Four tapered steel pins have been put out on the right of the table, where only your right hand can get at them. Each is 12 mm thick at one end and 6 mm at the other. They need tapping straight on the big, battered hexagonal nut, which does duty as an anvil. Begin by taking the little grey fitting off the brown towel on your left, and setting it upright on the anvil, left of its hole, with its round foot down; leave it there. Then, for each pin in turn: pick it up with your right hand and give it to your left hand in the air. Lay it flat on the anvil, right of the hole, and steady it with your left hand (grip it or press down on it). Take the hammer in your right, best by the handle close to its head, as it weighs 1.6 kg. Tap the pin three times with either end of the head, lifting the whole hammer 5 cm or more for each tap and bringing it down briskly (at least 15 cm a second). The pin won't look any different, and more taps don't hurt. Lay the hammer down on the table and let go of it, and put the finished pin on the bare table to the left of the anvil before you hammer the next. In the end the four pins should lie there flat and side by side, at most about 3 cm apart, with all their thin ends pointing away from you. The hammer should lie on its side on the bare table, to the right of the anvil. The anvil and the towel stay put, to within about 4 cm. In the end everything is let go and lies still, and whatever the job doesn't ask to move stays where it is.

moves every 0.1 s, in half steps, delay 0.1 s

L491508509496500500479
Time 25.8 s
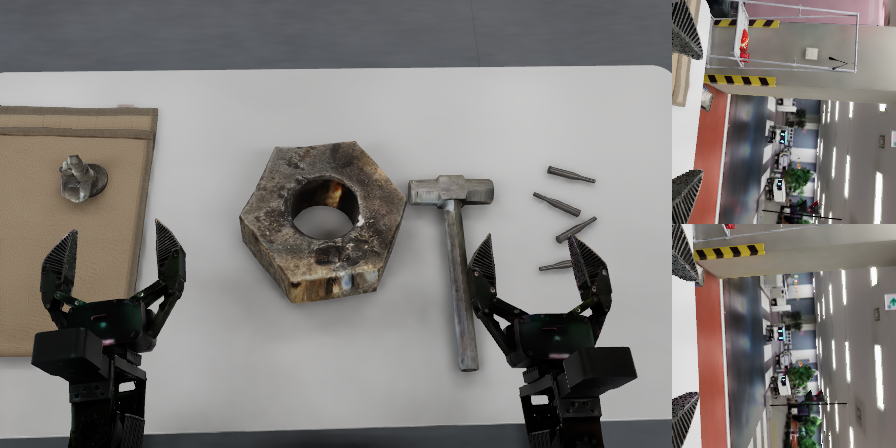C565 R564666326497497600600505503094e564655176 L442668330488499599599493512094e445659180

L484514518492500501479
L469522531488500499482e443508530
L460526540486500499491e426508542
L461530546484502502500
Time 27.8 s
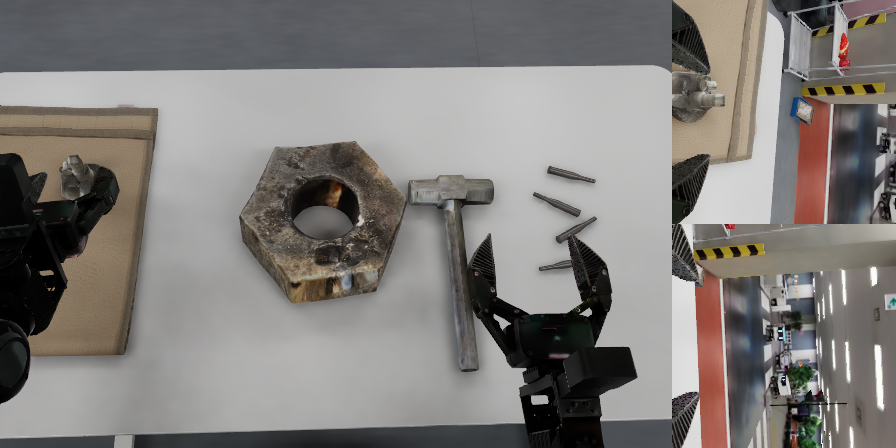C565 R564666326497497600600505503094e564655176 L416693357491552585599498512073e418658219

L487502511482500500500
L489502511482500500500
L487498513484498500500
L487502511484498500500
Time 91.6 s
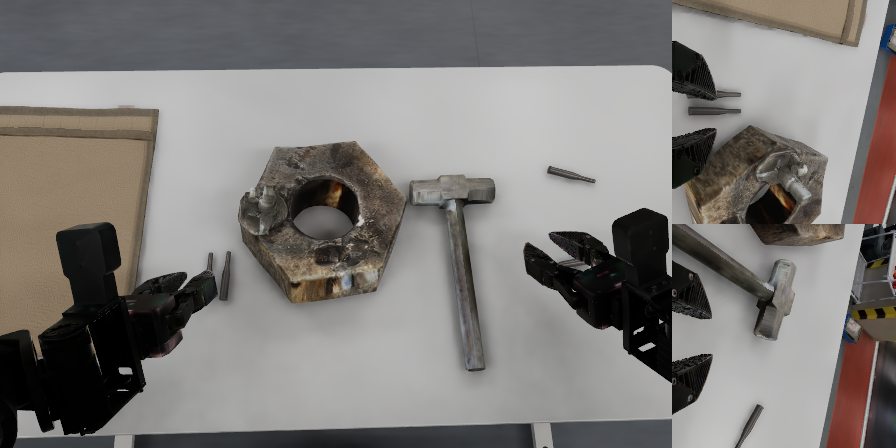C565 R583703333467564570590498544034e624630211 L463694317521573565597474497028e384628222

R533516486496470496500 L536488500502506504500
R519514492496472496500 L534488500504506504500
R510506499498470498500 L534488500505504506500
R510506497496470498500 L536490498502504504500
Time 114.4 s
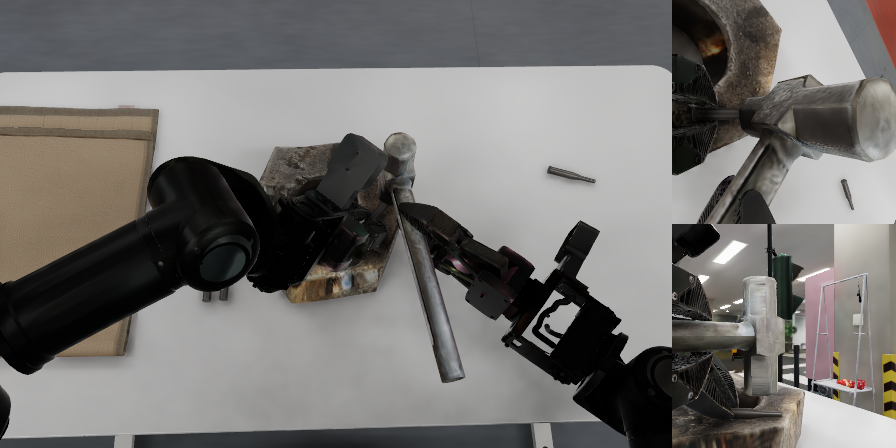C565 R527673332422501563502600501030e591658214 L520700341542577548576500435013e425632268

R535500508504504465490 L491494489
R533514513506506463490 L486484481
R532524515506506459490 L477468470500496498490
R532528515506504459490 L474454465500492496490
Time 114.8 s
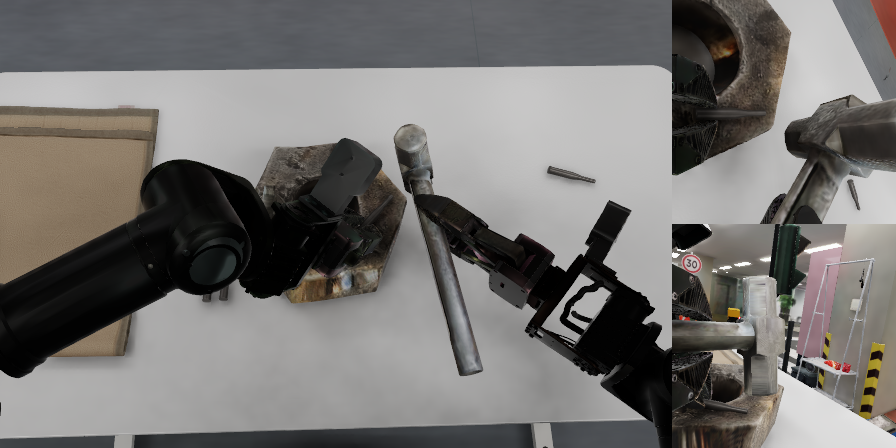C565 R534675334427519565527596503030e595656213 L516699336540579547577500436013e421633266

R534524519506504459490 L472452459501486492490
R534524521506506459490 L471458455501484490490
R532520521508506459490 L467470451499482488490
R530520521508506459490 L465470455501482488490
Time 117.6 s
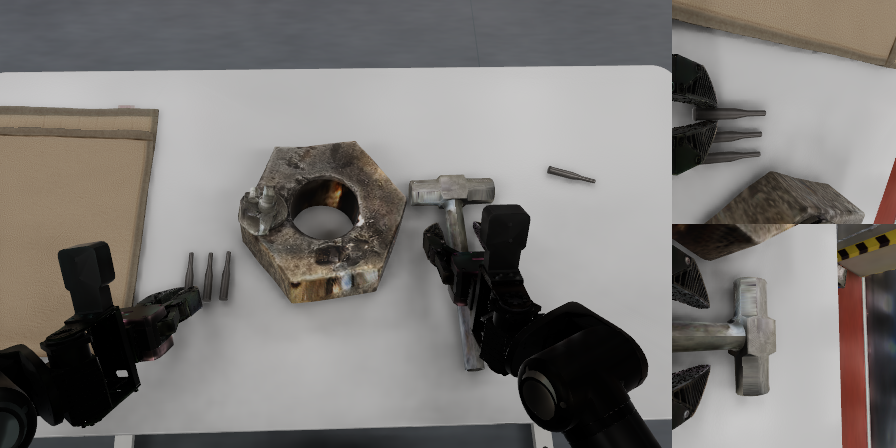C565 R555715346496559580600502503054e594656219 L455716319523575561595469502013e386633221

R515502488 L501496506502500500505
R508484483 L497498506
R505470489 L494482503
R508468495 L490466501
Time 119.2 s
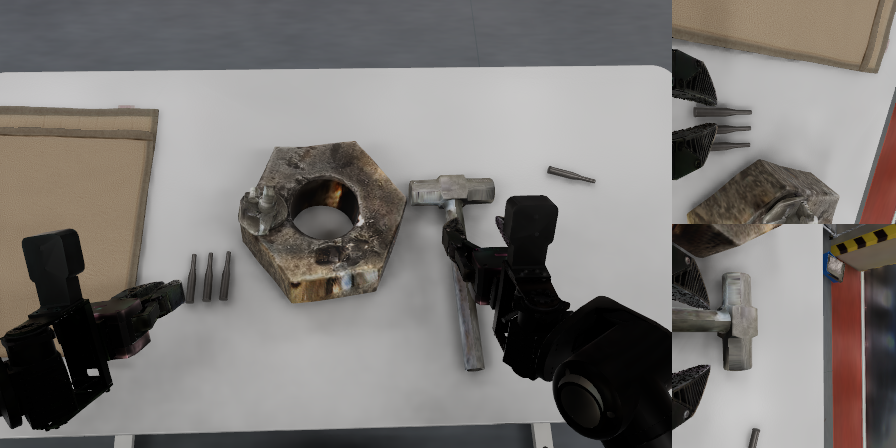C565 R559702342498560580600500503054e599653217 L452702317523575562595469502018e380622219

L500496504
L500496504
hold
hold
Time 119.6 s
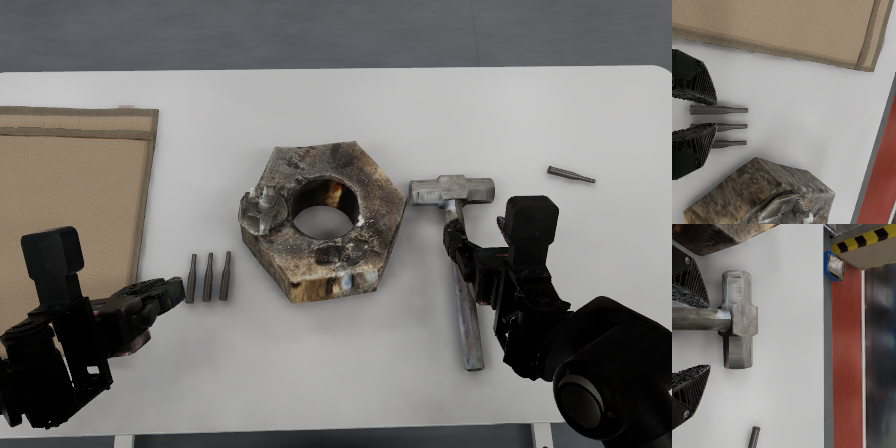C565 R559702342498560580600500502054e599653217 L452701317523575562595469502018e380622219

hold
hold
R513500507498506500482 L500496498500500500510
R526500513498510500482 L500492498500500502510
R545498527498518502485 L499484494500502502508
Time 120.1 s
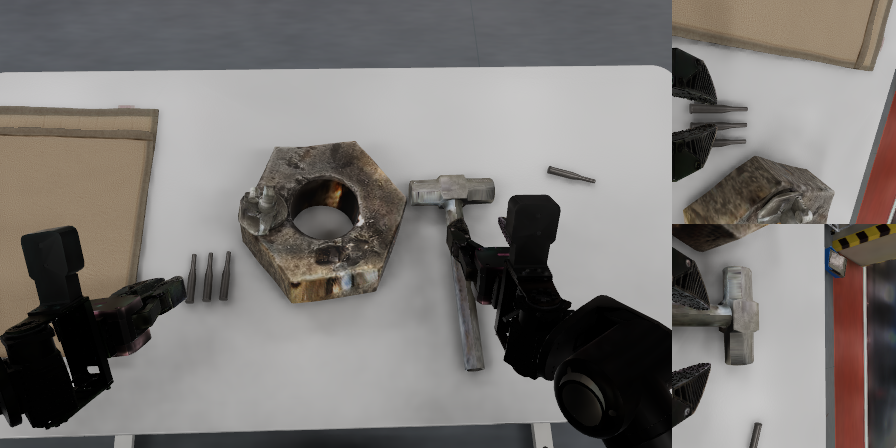C565 R562702343501561580600500499041e598654218 L452701317523575562595470502025e380622219

R558500536498524502494 L501476492502502502500
R564498539498526502500 L507476493504502504500
R562498538496526504500 L517480494502504504500
R564498539496528504500 L526486495502504504500
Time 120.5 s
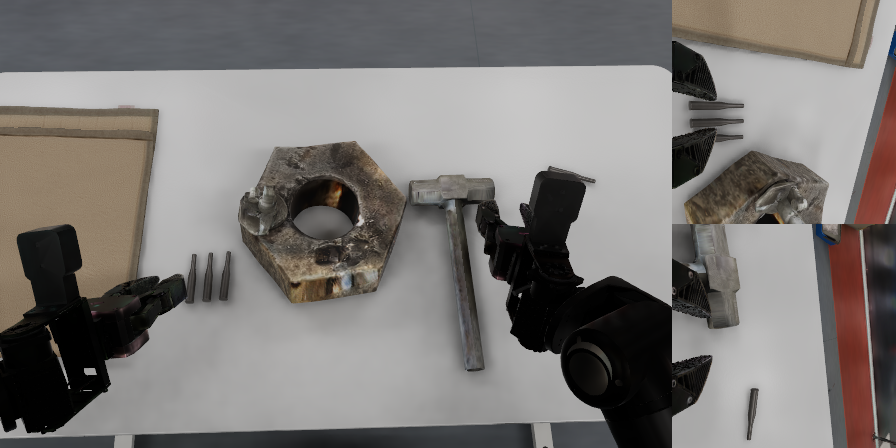C565 R574702350514562577598501482036e594655222 L453696316522574563596472499027e380621220

R564498539498528502500 L530488501
R562500538498526502500 L534492498502504502500
R562500538498526502500 L534492500502504504500
R562506540498526502500 L534490498502504504500
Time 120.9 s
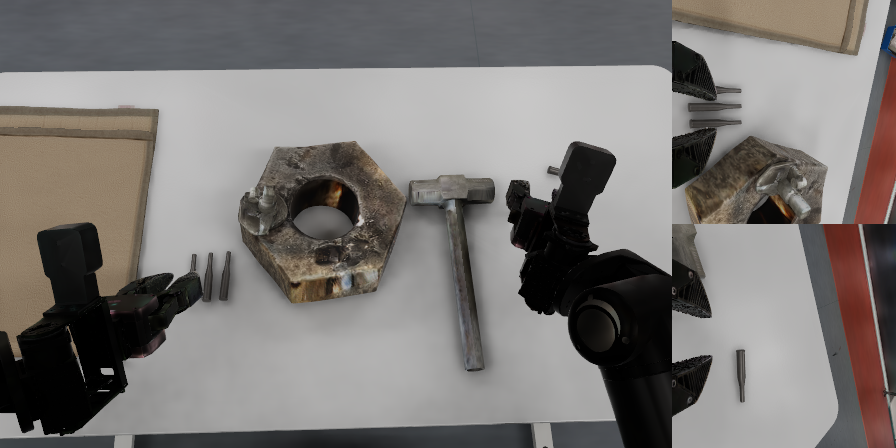C565 R587702357528564572593501463036e590656230 L459694317521573564597474497027e382624221

R560512538498526504500 L534490498
R552516531496528504500 L532490501502504504500
R543514526496528502500 L534492500504504504500
R522508518498526502500 L536490500
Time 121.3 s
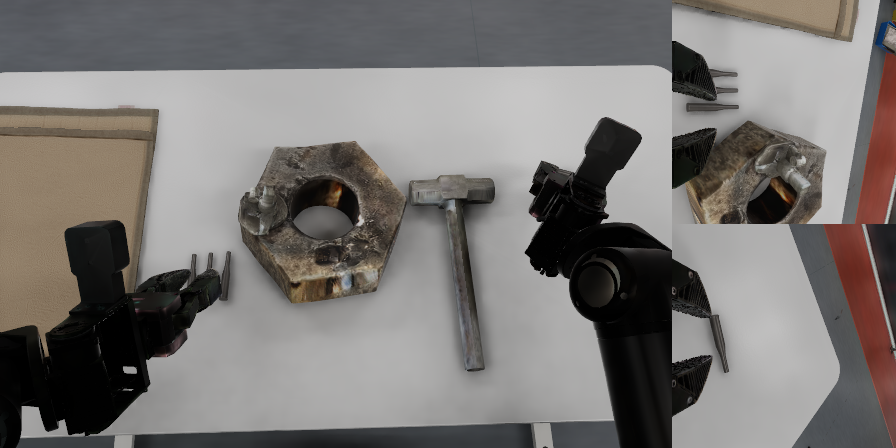C565 R598705363540566564584502446036e584655238 L465691317521572566597477494027e385629224

R513504511498526502500 L534492496502504504500
R507504509498526504500 L532490499502504504500
R509504509498526504500 L534492498502504504500
R509504509496526502500e484484540 L534492500
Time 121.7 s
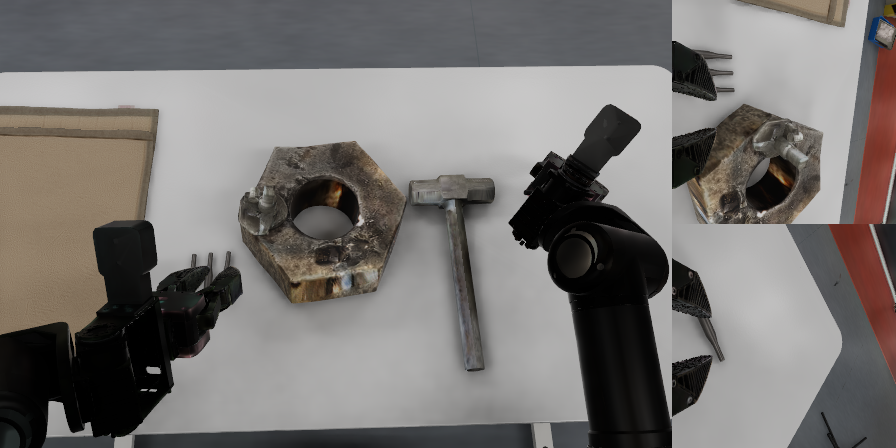C565 R602706364551568553570502429036e578653246 L472689318521571567598479492027e388633226

R507504509496524502500e490480541 L534490500502504502500
R503500510498512500500 L520494500
R499502506498512502500 L516496498502502502500
R500504504498516502500 L518498498
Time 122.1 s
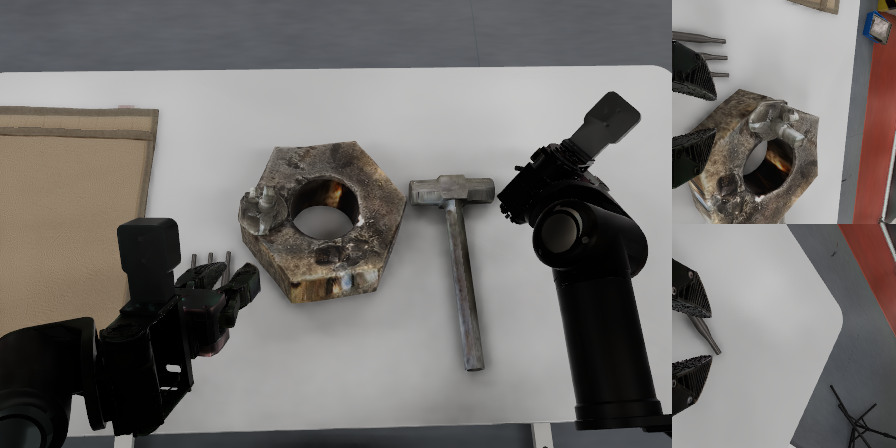C565 R604707365556569546563501422036e576651251 L476688318521570568598480491027e391636229

R501502506500514502500e497484526 L522496498500504502500
R502500504500510500500e510486517 L514498499
R505500506498510498500 L510498499502502502500e512514501
R503502506498514500500 L512500497e514516501
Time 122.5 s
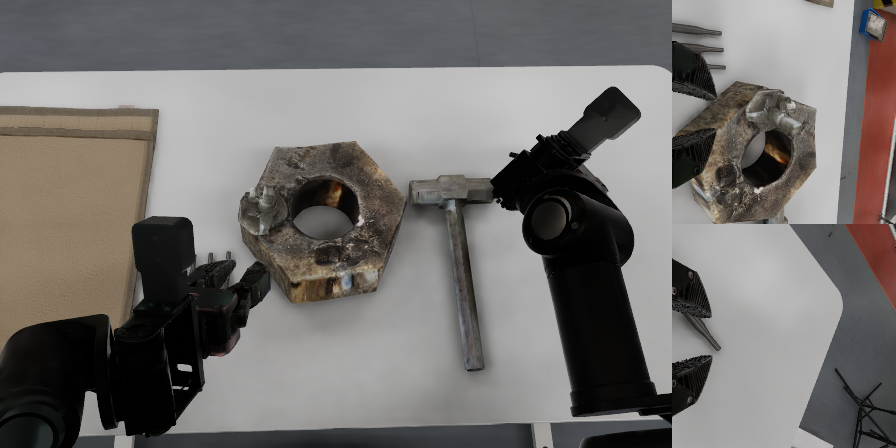C565 R605707365560570540555501416036e574648255 L479687318521570568598482488027e393638230

R503502508498516502500 L514500497
R503502506498516502500 L512498499500500502500
R503500506498514502500 L508500499
R500500504500506502500e502484516 L506502499
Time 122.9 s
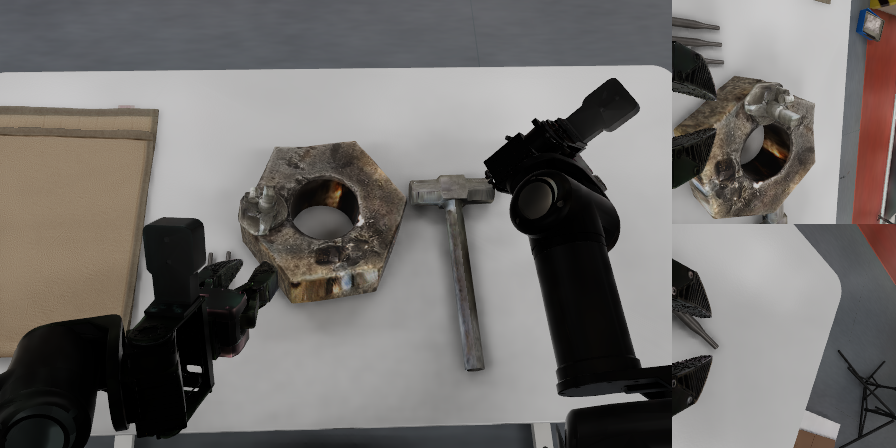C565 R605708366563571532546500411036e572645260 L482686318521570569598482488027e395640230

Re509492507
L500504498
R496500502 L498504498
R496500502 L498504498
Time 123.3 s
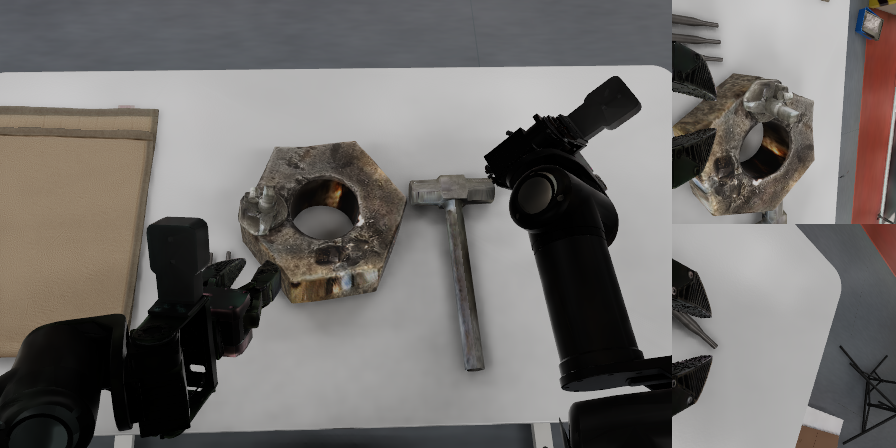C565 R606708366563571532545500411036e572644261 L482686318521569569598482488027e395640231

L498504498
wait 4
R502510502
R506522503500502500500
R510536501
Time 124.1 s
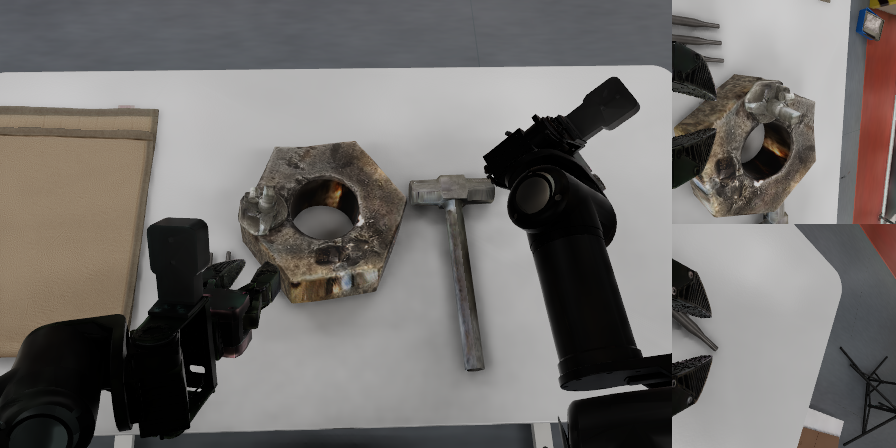C565 R606711367563571532544501410036e571643263 L482686318521570569598483488027e395640231

R510540503
R510536501
R508528501
R504518502e496476523
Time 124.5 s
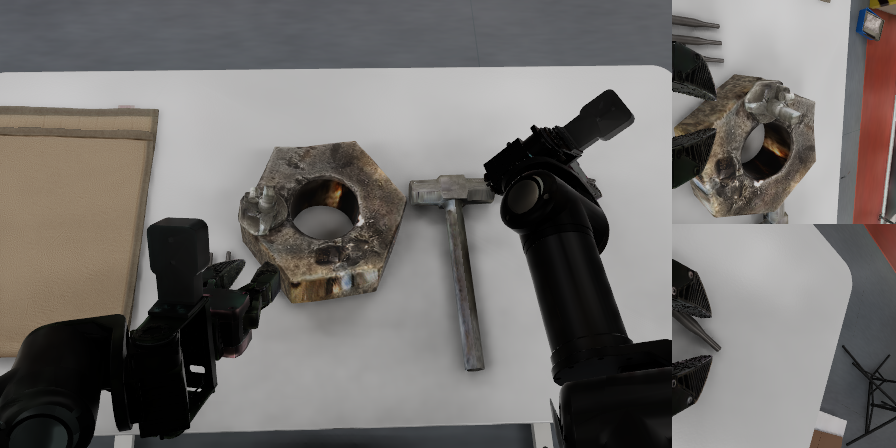C565 R608717368563571532544502410036e569640266 L482686318521570569598483488027e395640231

R504512502e498478520
R504510500498500496463
R501510494498500498463
R497510492496500502472
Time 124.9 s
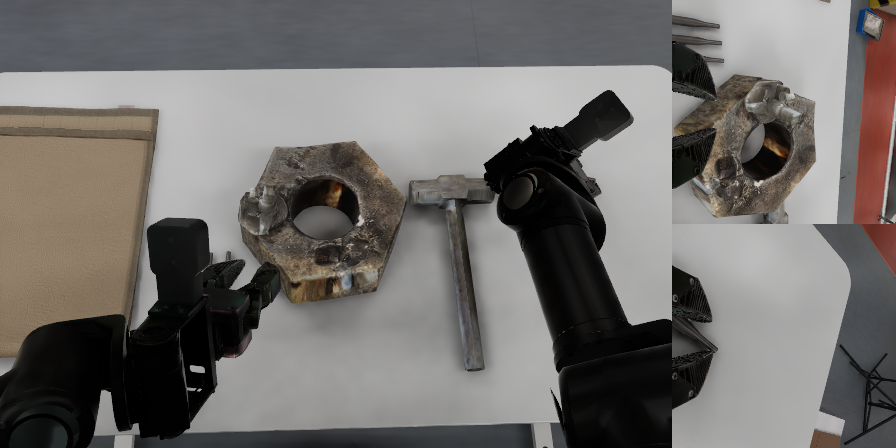C565 R609717369564570532544501410009e569637269 L482686318521570569598483488027e395640231

R497514490496500502490
R499514490496500502491
R499514490496500500491
R493500491501496506491
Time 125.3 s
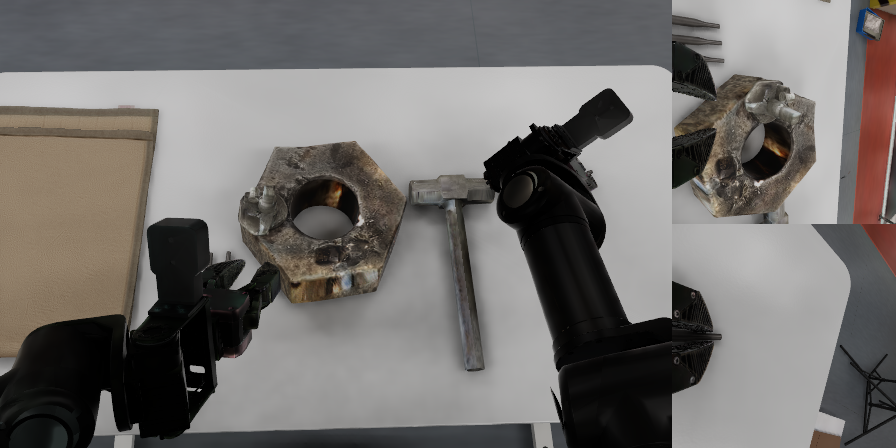C565 R609717369564570532544501410009e570639267 L482686318521570569598483488027e395640231

R487488491505492510491
R479470492512486515491 L511500507500502496500
R466454498516480520491 L521498512499502490500
R455454497518478522491e563534429 L541492524498502482500
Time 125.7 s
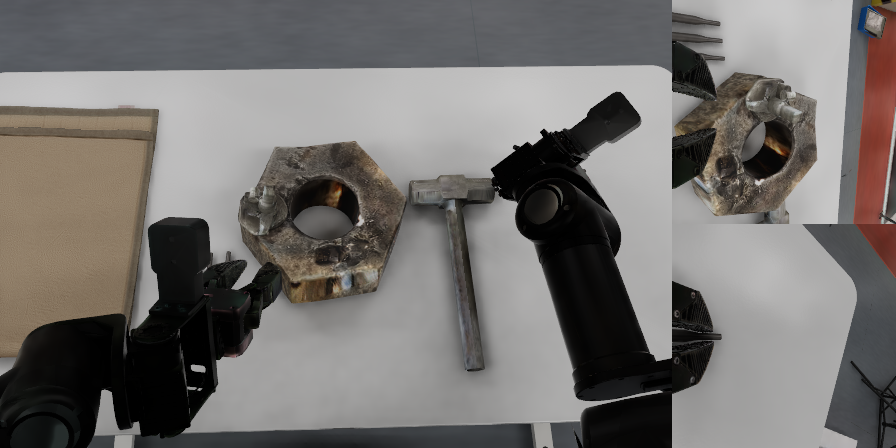C565 R602711368549575544553515416009e579646256 L485687319525570567597478487027e397641232

R447460495518480522491e552524438 L554488535497500476500
R439466494518478520491 L559486542497500474500
R435468495518478522491 L559488540497502474500
R443466494518480522491 L557488540497500474500
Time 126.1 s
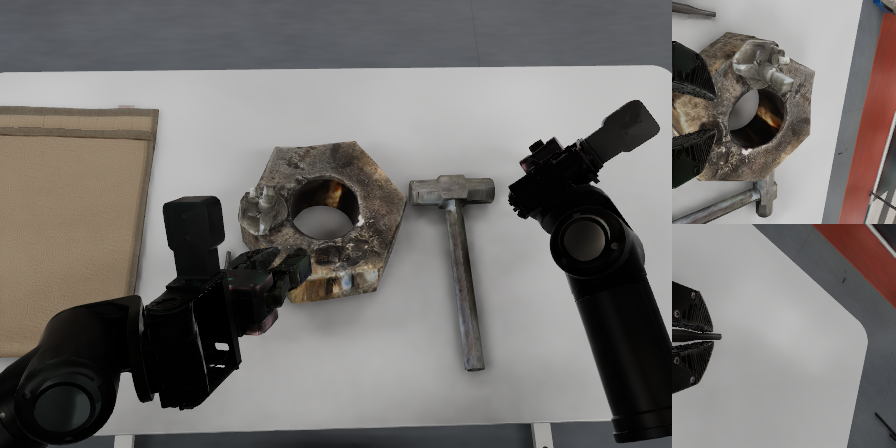C565 R590705368531575559560532427009e586651246 L496686324536567565592463486027e402644234

R443464496518480520491 L557488540497500476500
R443466494518480520491 L557488542497502474500
R443466494518480522491 L555488543497502474500
R445468494516480522491 L551492545496500476500
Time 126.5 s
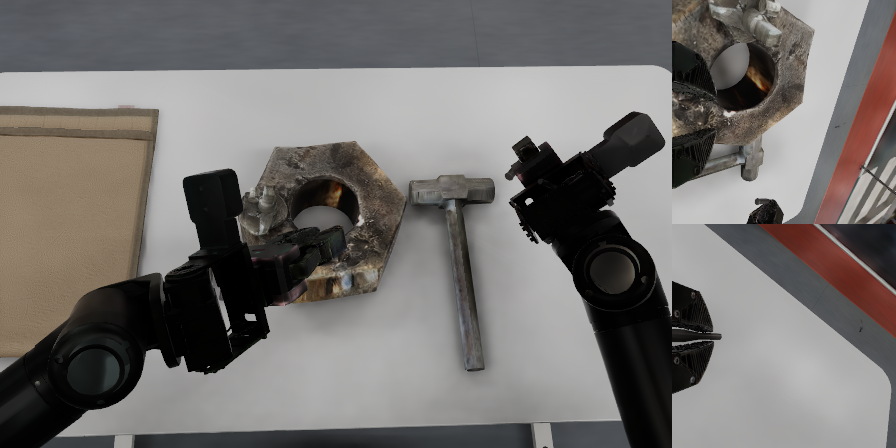C565 R576697367507568573563553444009e590653237 L509685332550560562582445487027e410648239

R445466494516480520491 L555492544495500474500e546520519
R443466494518480520491 L553492547497500474500e548518517
R443466494518480522491 L551496545497500474500
R445468492516480522491 L549494545497500476500
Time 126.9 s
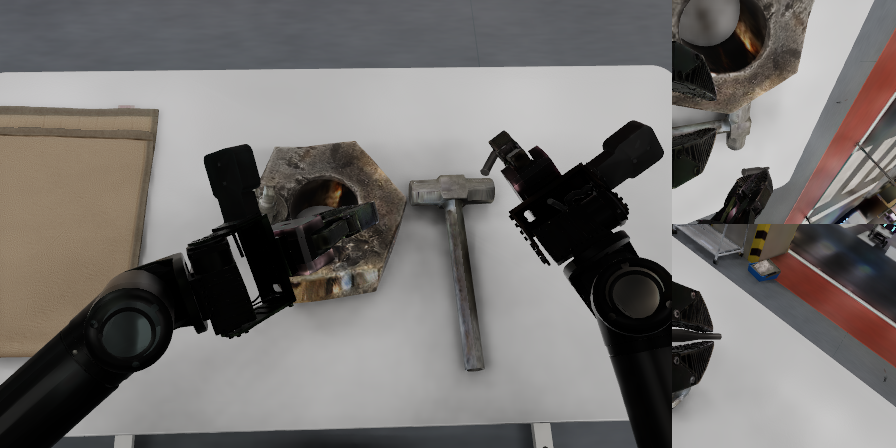C565 R564691367488559580561568459009e592654232 L519684339560553560572432487027e418651242

R445466494516480520491 L549488547497500476500
R447462495516480520491 L547476543495500474500
R453464495516482518491 L540472540496500476500
R474476497511490511491 L523476530499500486500
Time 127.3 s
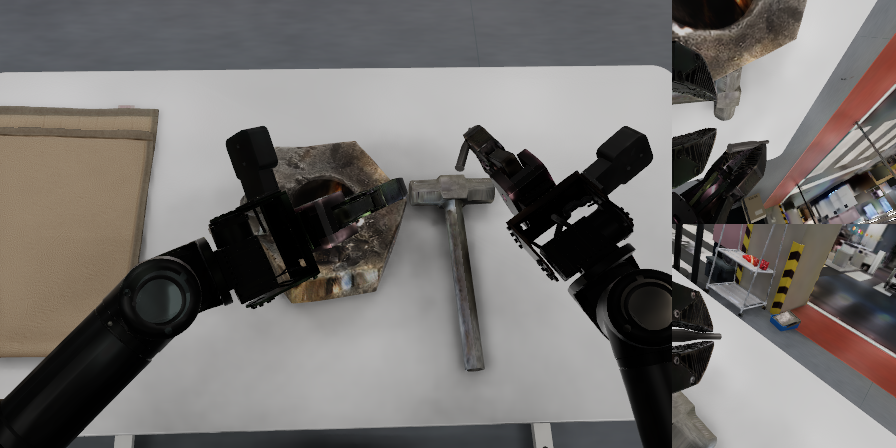C565 R553683366468546583554581476009e594654230 L529681346569544558559420489027e425652247

R469474495509488511491 L525470528498500484500
R455460497514482517491 L535456530497502476500
R464464498512486515491 L533458529498502480500
R478474498507492511491e492504503 L521468524501500486500
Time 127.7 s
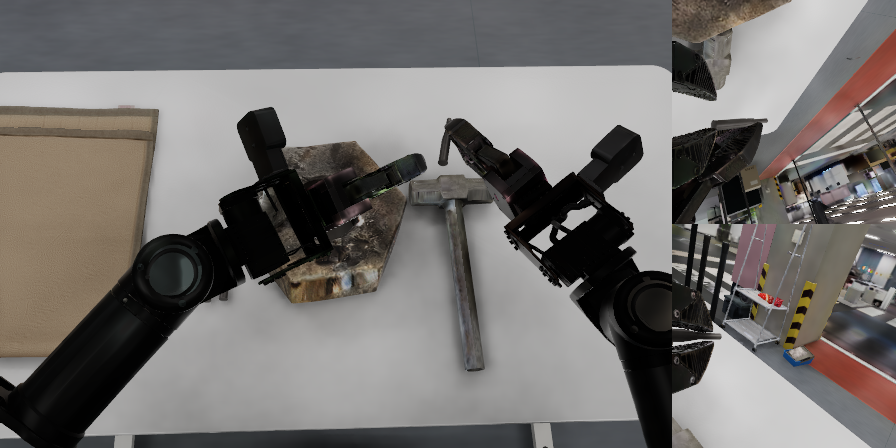C565 R544676365455535582547588489009e594654229 L536675351575535556548413490027e430651250

R490484499505496506491 L509480513501500492500
R500494502 L503490508
L499492506
L500492504
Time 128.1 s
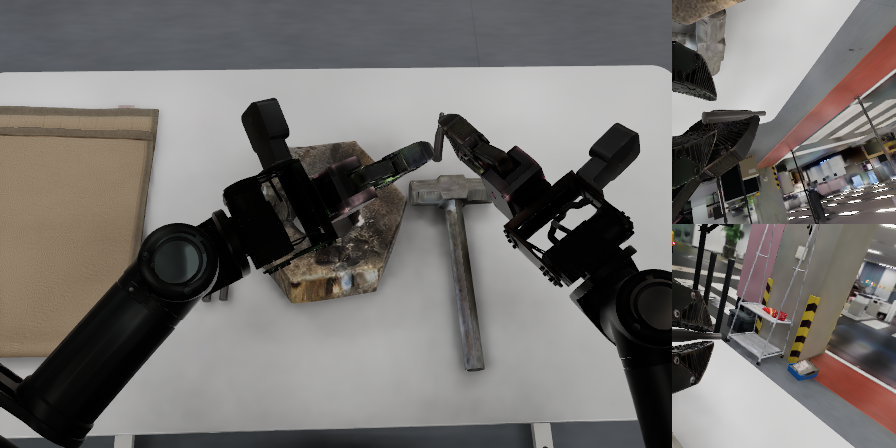C565 R544675365454533582546588490009e593654230 L536674352576534556546412491027e432651251

L500492504
L500492504
L500494502
hold
hold
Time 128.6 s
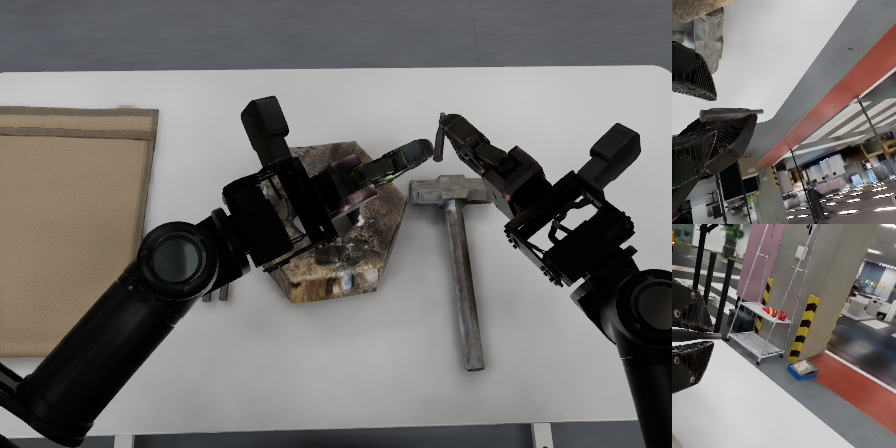C565 R544675365454533582546588490009e593654230 L536673352576533556546412490027e432651252

hold
L507502505496498500500
L513504513492496503500
L519508512492496503500
L521510508
L516514500
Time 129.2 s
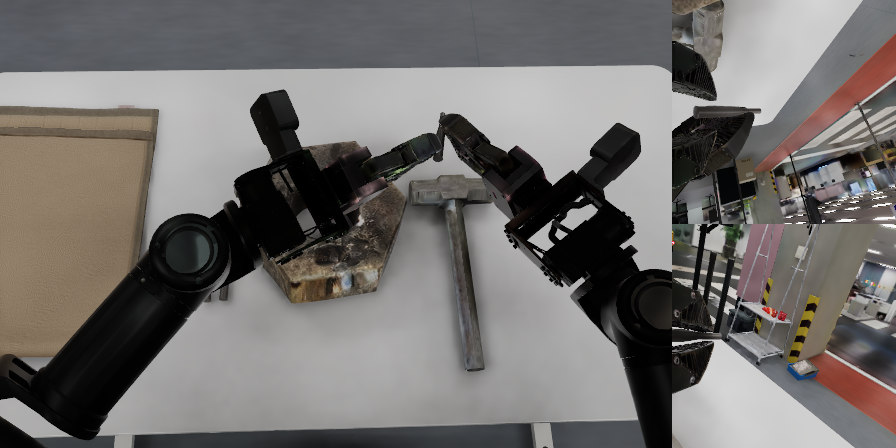C565 R544675365454533582546588490009e593654230 L540674354575536556547412495027e435650254

L512512499e495492511
L506506501500498500473e489488511
L502506500500500502473
L500506498500500502480
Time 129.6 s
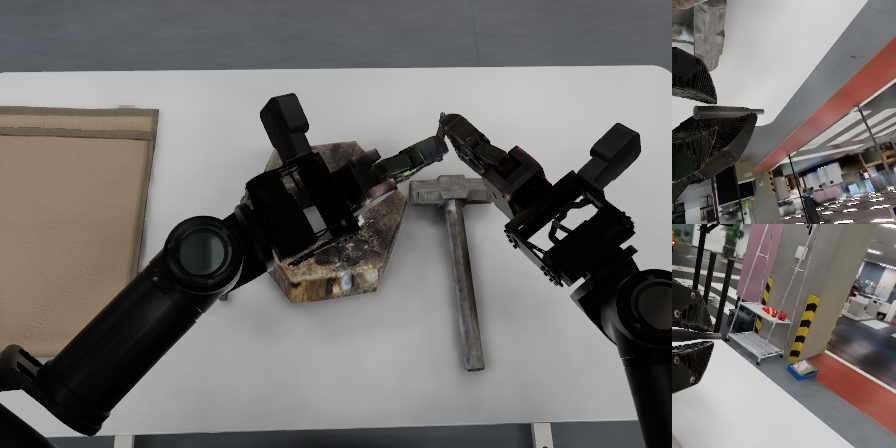C565 R544675365454533582546588490009e593654230 L541675354574536556547412496013e435649255

L502502498500500502488
R500500498500500500521 L502502498500500502488
R500500500500500500521 L502502498500500500488
R500500500500500500519
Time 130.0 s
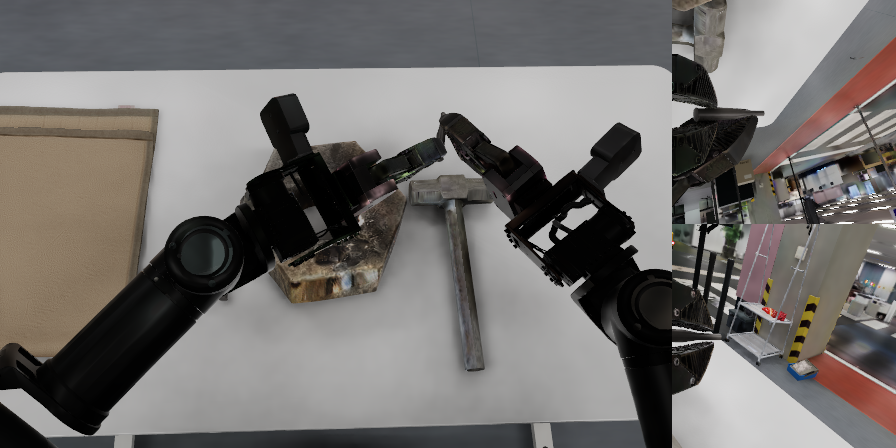C565 R544675365454533582546588491021e593654230 L541675354574537556547412496013e435649255

R500502500500500500508 Le494494505
R514496497500500496500 L484502498503504508490e479486512
R526490495501498490500 L470498497508510517490
R537492486502498482500 L463510490511514525490
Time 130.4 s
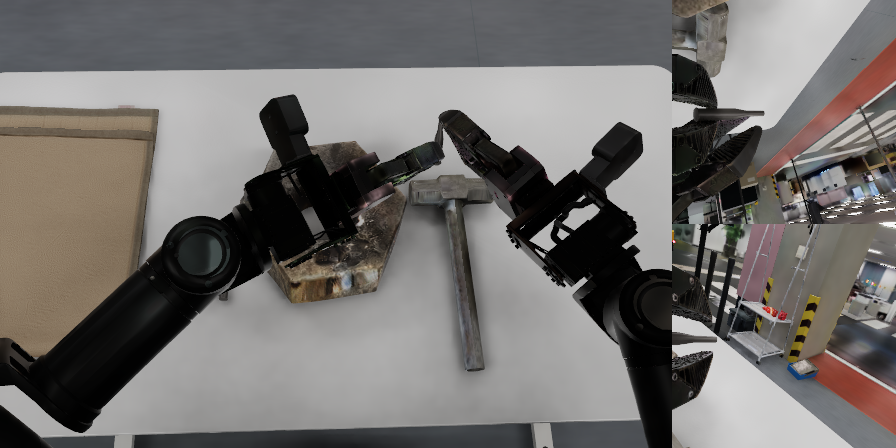C565 R546674365454534582548587491029e595653229 L538676354574540555552415492013e431647256

R540502478501498476500 L465526477513516527490
R526528463501496472526 L465538470511516529490
R515548456501496470526 L465538470511516529490
R505558449501496470520 L467536471513516529490
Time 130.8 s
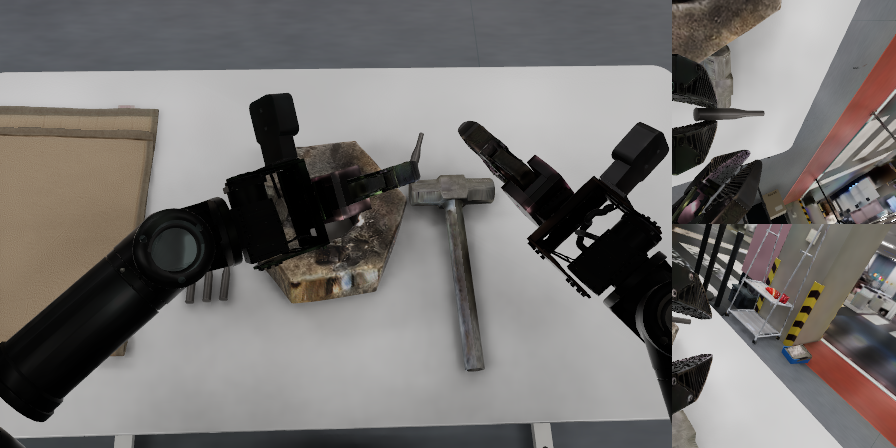C565 R552678359460541582564576493047e600651224 L531683349570550550566428479013e424643257

R503558447501496470508 L465538472513516529490
R503558447501494472500 L465538470511516529490
R503558447501494472500 L465536472511516527490
R503556449501496470500 L473528477513518527490
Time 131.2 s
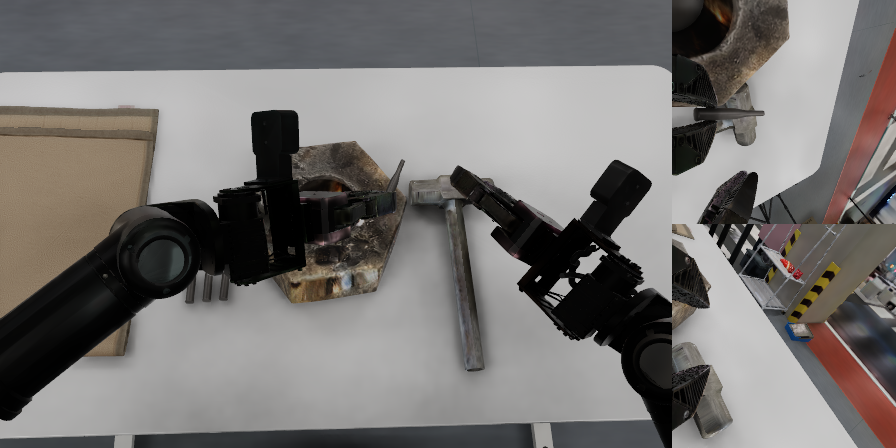C565 R554691348468549582581558497054e603651216 L523692342564561547577448463013e419640258

R501552452499496472500 L482520482511516527490
R498536466498496484500 L493506491508510517490
R501528474500498482500 L495504494508510517490
R503526476501498476500 L493508495510512523490
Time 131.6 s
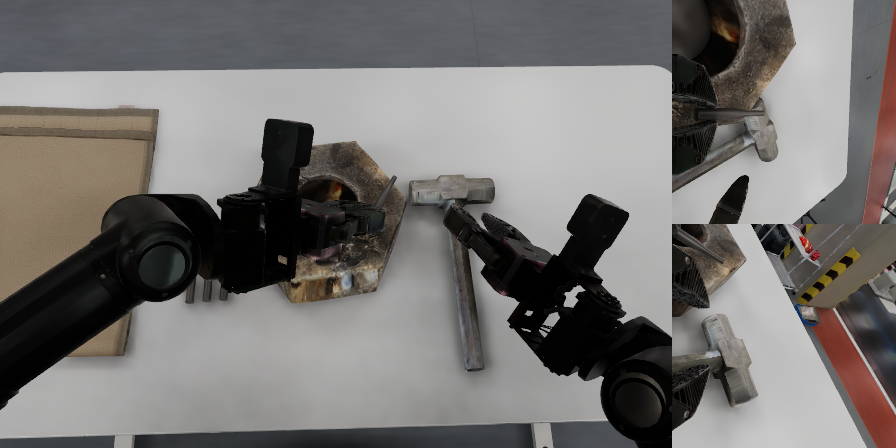C565 R555698342475553581589545498054e604650212 L520695340557567546581463454013e418637261

R496520480500496484500 L498502498508510515490
R497514490500496482500 L504502498508512517490
R502510496501496474500 L498508498511514525490
R496510500503494472500 L500508500513516527490
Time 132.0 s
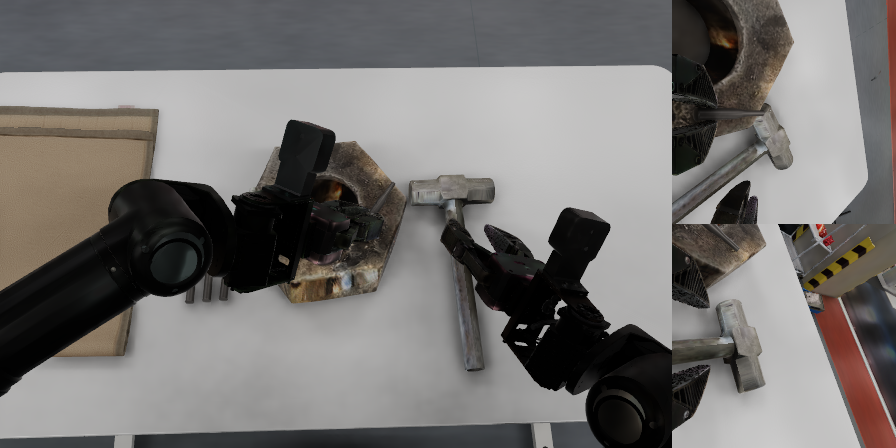C565 R555701340481556581595532500054e605650212 L520695340552572546581477446013e419634264

R496510504503496472500 L500510502511516527490
R496512502501496472500 L500510500509514525490
R494510503501496476500 L500508502508512521490e524494514
R494508505502496480500 L498512502507508513490e517502506
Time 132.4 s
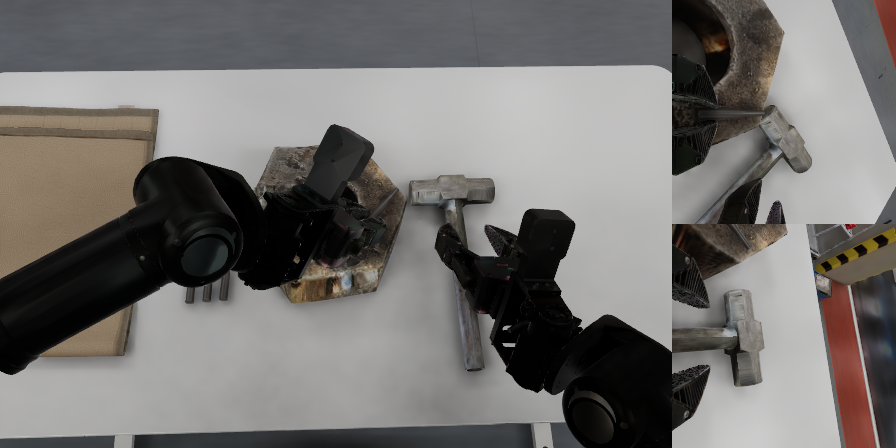C565 R555703341490557581599513503054e604650215 L520697340543577547577496436013e423631268

R496512504500496484500 L502512500503504508490
R498514504501498486500 L498514498
R500514504501500488500e486508505 L500512500
R498512502499498492500 L498514500500500502490
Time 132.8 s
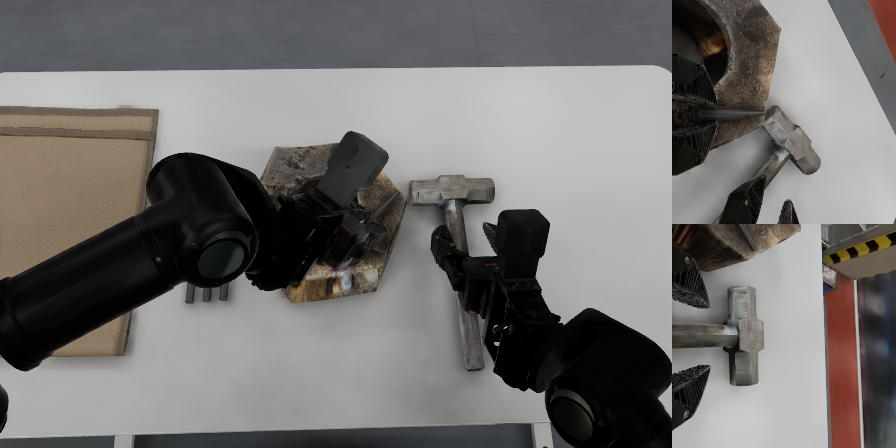C565 R555706341495557582600502505054e603651218 L520699340542577547575499434013e425631269

R500508502499500494500 L496514498
R502504502 L496512496
L496510496
L496510496
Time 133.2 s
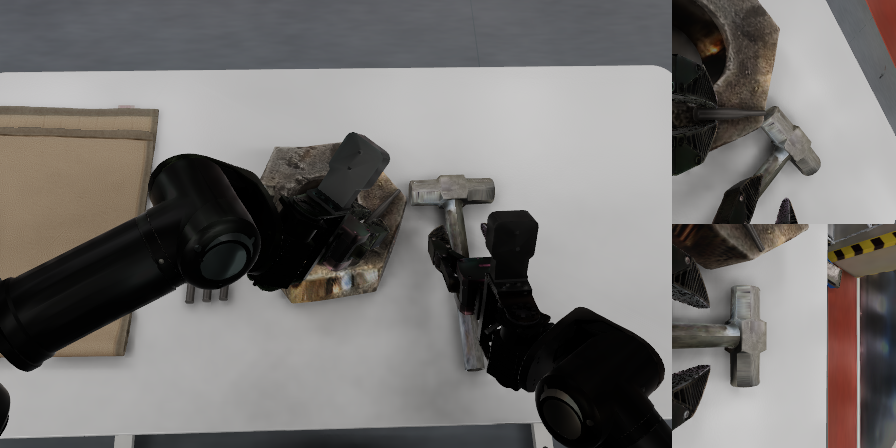C565 R555706342496558582600500505054e602651218 L521699341542577548575500434013e426631269

L496510496
L496510496
L496508496
L496508496
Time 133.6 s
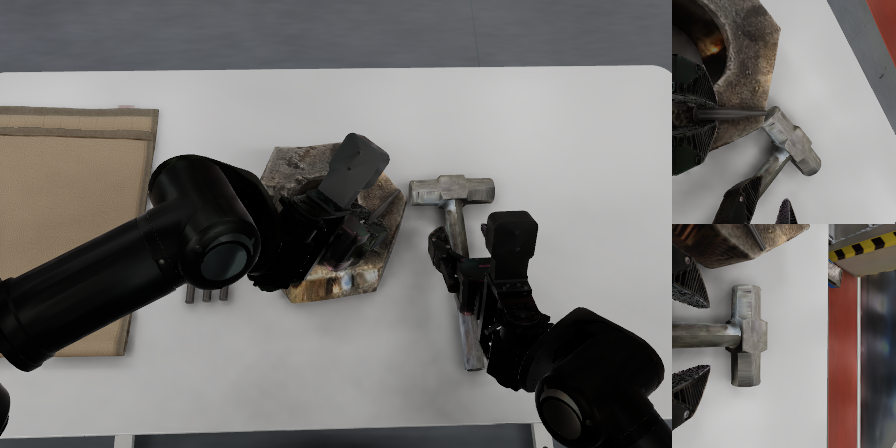C565 R555707342496558582600500505054e601652219 L520700340542577548576500434013e426632269

L496506496
L496506496
L496506496
L498506498
L498506498
L498506498
L498506498
L498504498
L498506498
L498506498
R499514506 L498506498
R499530510 L498504498
R497540510 L498504498
R497542512 L498506498
R497532510 L498506498
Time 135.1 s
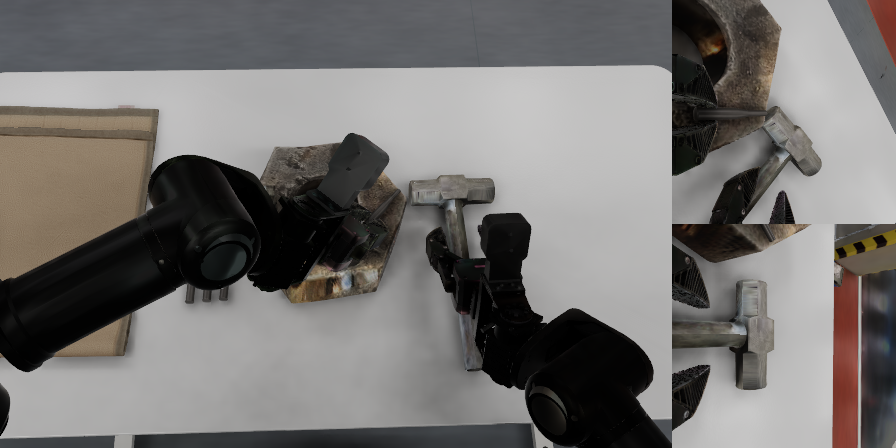C565 R555714344497558582600500504054e599653220 L520700340542577548576500434013e426632269

R499522506 L498504498
R500510502500500502460 L498504498
R498504500500500502460 L498506498
R498502500500500500460 L498506498
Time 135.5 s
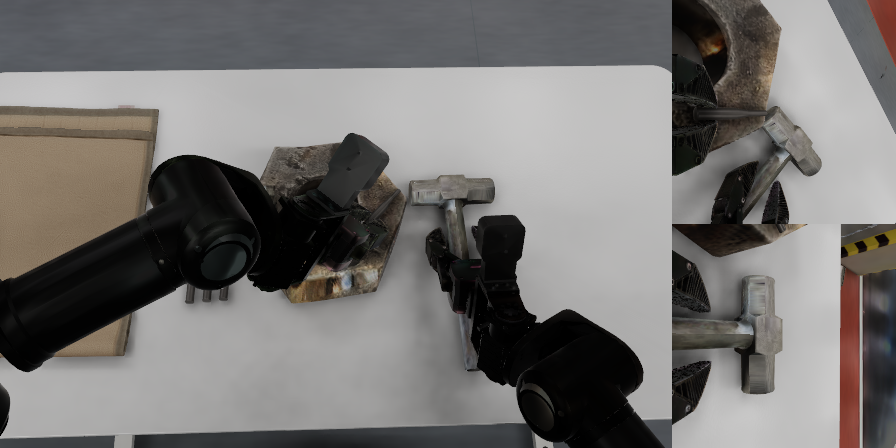C565 R554716345496557582600500505030e598654221 L520700340542577548576500434013e426632269

R502502500500500500470 L498504498
R504502500500500500470 L498504498
R504502500500500500470 L498506498
R502496500 L498506498
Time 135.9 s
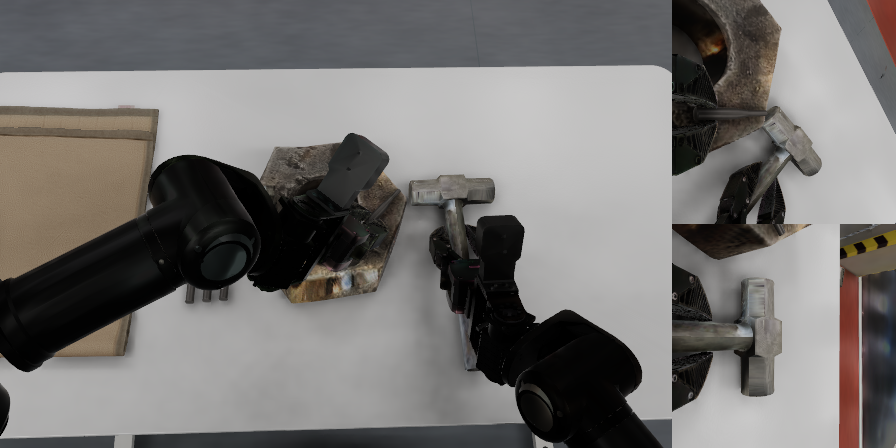C565 R554716345496557582600500505030e598654220 L520700340542577548576500434013e426632269

R502490500 L498506498
R502474500498500502490 L498504498
R502456502499498506490 L498504498
R501430506502498520490 L498506498
R498404516503498530490 L498506498
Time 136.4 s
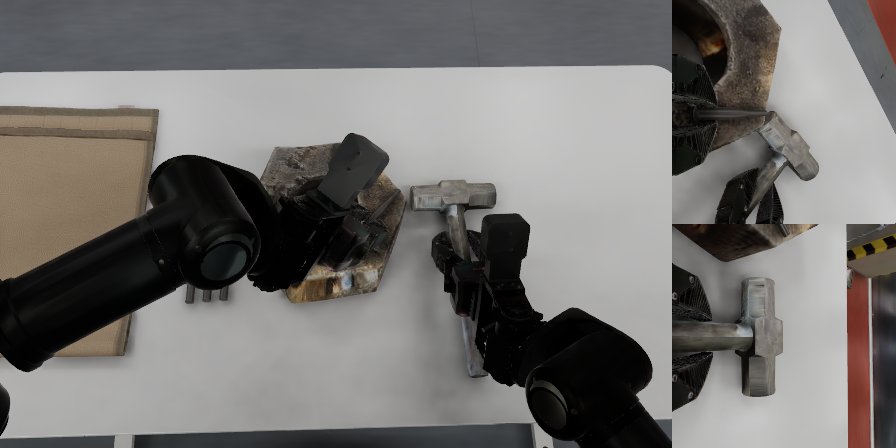C565 R554715341492562578600506506030e601652220 L520700340542577548576500434013e426632269

R497386524506498536490 L498506498
R497380528506498538490 L498504498
R492394521504498538490 L498504498
R486406516504498538490e507496491 L498506498
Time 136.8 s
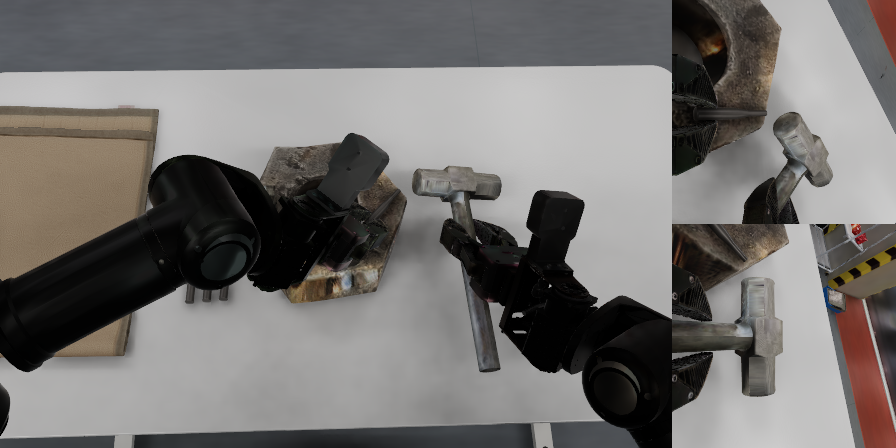C565 R553700342475561575595531506030e606649218 L520700340542577548576500434013e426632269

R477416510504496540490e501502488 L498506498
R471422507504498542490 L498504498
R470426505504498540490 L498506498
R470432505502498540490 L498506498
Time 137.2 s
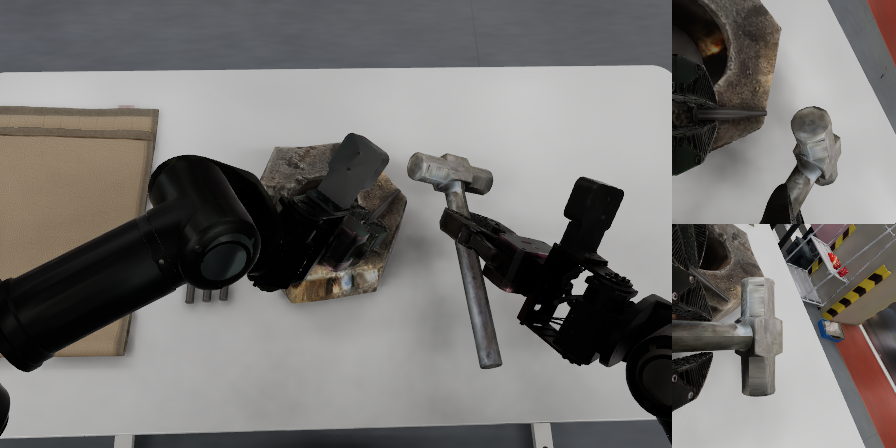C565 R547692340458555572583555507030e606649216 L520700340542577548576500434013e426632269

R470432505502496540490 L498504498
R472432505502498540490 L498504498
R472432503502498542490 L498506498
R470432501502496542490 L498506498
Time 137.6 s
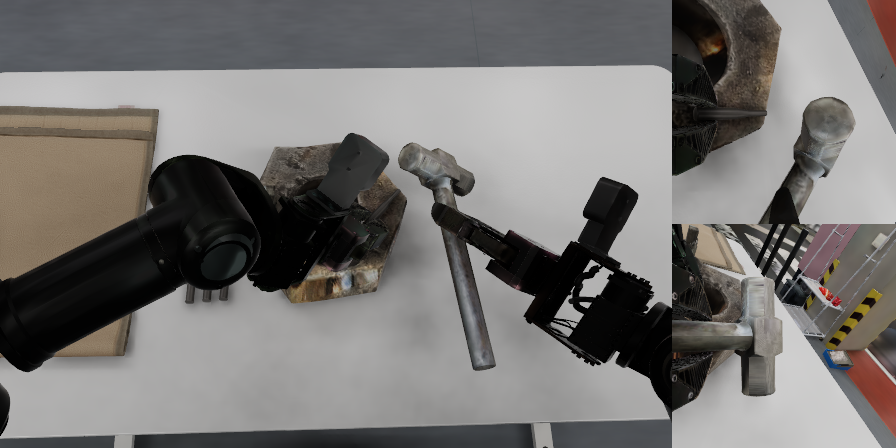C565 R542685338444544570566575506030e605650214 L520700340542577548576500434013e426632269

R470432501500496542490 L498504498
R470430501500498542490 L498504498
R468428501502498542490 L498506498
R468426499503496544490 L498506498
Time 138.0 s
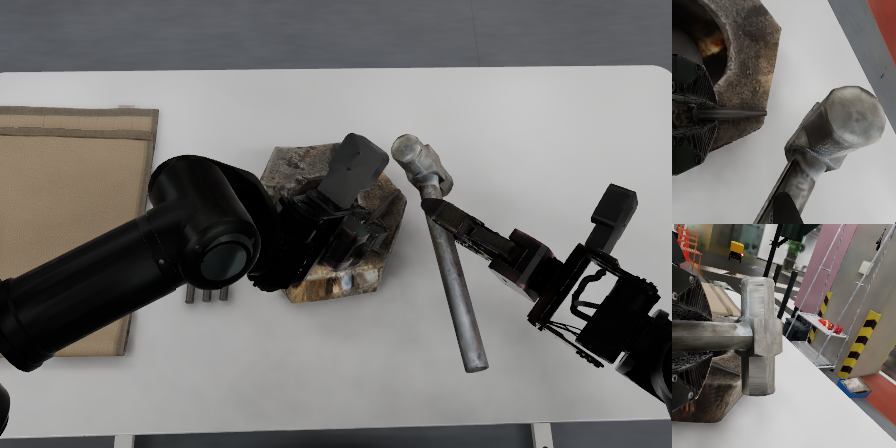C565 R536678336432531567544590503030e603651214 L520700340542577548576500434013e426632269

R470428497501496544490 L498504498
R472428499500498542490 L498504498
R470424499503498544490 L498506498
R469424495503496544490 L498506498
